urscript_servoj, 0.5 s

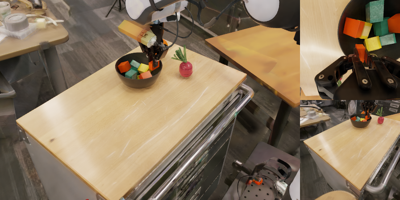R joints -1 21 -15 -104 5 124 78, 617 -155 75, -3 -1 -100, 100 -8 -3, 19. Camera 56 544 686, 48 -58 -66, -77 -64 0
servoj([-0.0101, 0.3751, -0.2543, -1.8146, 0.0800, 2.1697, 1.3608])
rq_move(201)

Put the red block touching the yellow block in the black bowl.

servoj([-0.0189, 0.3904, -0.2483, -1.8310, 0.1006, 2.2256, 1.3448])
rq_move(166)
